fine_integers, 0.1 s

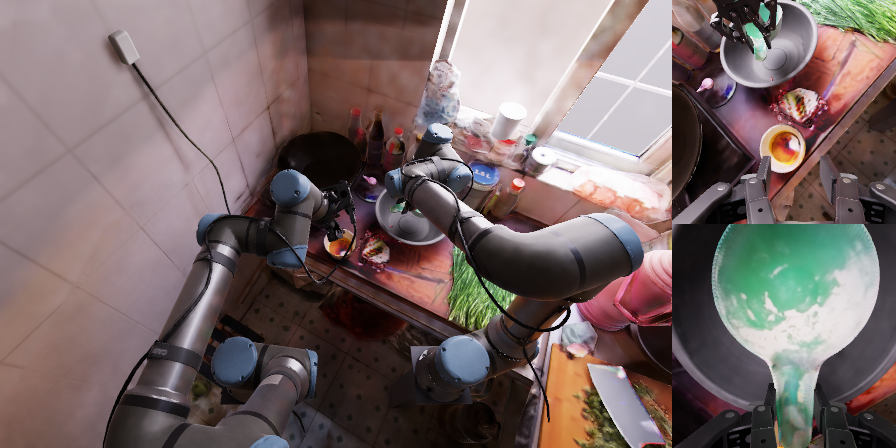R 511 -201 883, -11 15 -98, -92 -39 4, 34. L 349 25 1027, 29 -36 -89, -94 -26 -20, 49. Camera -157 40 1809, 54 -1 -84, 0 -100 1
51149,-20072,88285,-25557,16894,2653,3441,34854,2458,102715,23093,-18489,7018,4877

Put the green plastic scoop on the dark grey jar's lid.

51039,-22771,92004,-27131,14861,1885,25,34853,2458,102713,23089,-18485,7010,4802
